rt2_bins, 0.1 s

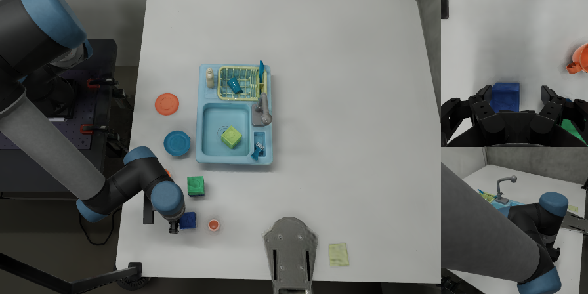R 442 -384 93, -8 -6 -100, -8 100 -5, 72. Camera 594 -456 1095, -1 29 -96, 100 2 0

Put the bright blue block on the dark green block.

0 129 127 128 128 129 128 39
